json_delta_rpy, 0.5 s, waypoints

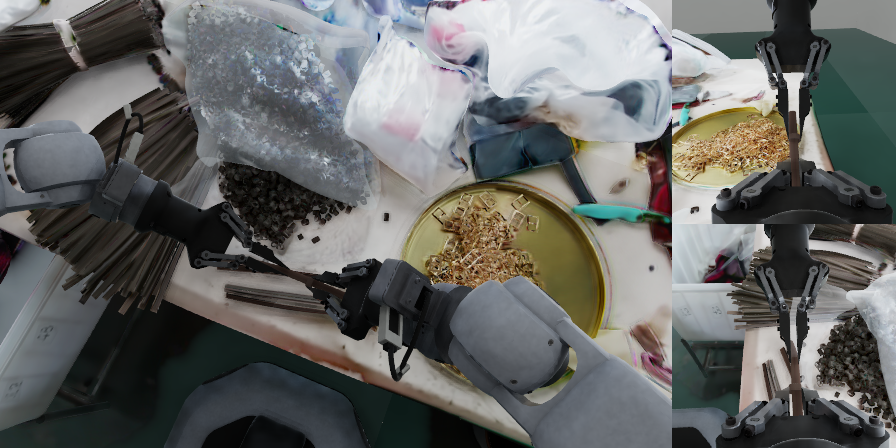R 350 -2 192, 3 66 -75, 100 -4 0, 13. L 353 46 185, -3 -93 -38, -100 3 0, 8. Camera 274 -62 876, 23 9 -97, 37 -93 0

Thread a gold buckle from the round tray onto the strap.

{"right": {"position": {"x": 0.2, "y": 0.2, "z": 0.5}, "rotation": {"roll": 0.0, "pitch": 0.1, "yaw": 0.0}, "grip": 0.34}, "left": {"position": {"x": 0.0, "y": -0.1, "z": 0.2}, "grip": 0.00}}
